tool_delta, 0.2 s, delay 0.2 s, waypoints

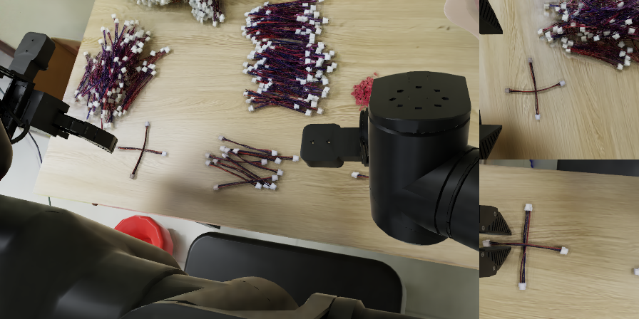R -1 721 192, -1 100 -1, 14 1 99, 16. L -532 636 299, 0 100 0, 93 0 -37, 108. Camera 742, -35 88 32, 93 37 0

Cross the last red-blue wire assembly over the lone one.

R490501440500500500548 L499500500500500500499
